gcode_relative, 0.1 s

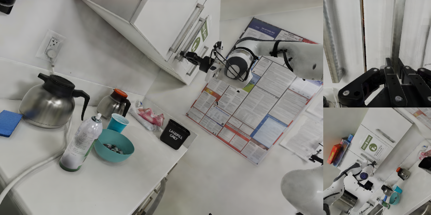R 718 107 555, 88 46 -8, 46 -89 1, 14. Camera 68 667 380, 70 -70 -14, -53 -65 54

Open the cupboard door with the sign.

G91 G1 X-13.8 Y-13.6 Z0.0 A0.2 B0.0 C1.1 S0.3
